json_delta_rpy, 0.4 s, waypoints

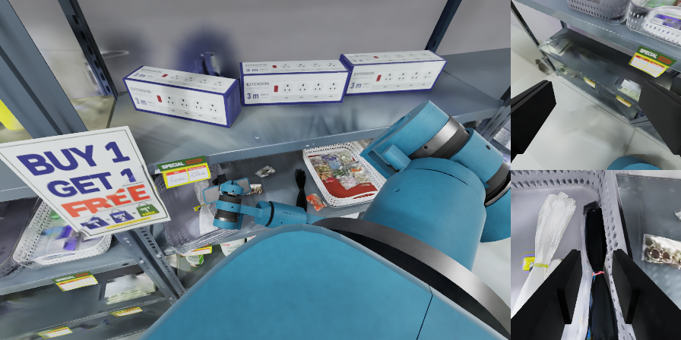R 491 -382 89, 55 -32 -77, -49 -87 2, 25. L 487 300 117, 78 0 -62, 0 -100 0, 72. Base. Head -49 46. Camera 40 -44 772, 46 -52 -72, -75 -66 0

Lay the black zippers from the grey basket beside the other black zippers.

{"right": {"position": {"x": 5.9, "y": 3.7, "z": -42.1}, "rotation": {"roll": -1.7, "pitch": 8.7, "yaw": 3.4}, "grip": 0.36}, "left": {"position": {"x": 0.1, "y": 0.0, "z": -0.3}, "rotation": {"roll": -0.1, "pitch": -0.1, "yaw": 0.0}}, "base": {"forward": -0.2, "left": 0.0, "turn_left": 0.0}, "head": {"pan": 0.1, "tilt": 0.0}}
